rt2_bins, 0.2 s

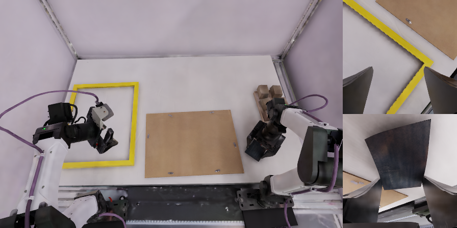R 189 -326 26, -3 1 -100, -71 -70 1, 65. L 248 256 158, 43 -62 -65, -81 -58 1, 82. Camera -98 30 856, 51 -1 -86, -7 -100 -3

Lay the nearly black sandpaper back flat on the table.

0 129 128 129 128 128 128 185 128 128 128 128 128 128 13
